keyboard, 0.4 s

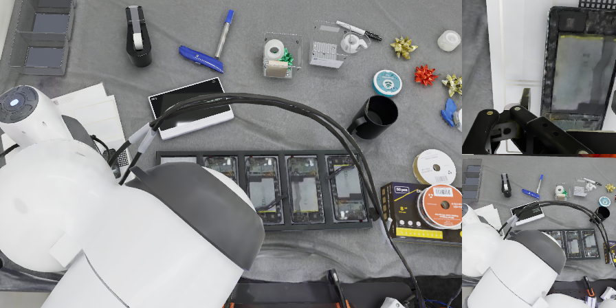R -279 874 274, 1 100 1, -31 0 95, 87. Camera 899, 6 93 35, 100 -7 0

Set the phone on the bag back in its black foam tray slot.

> d1 r1
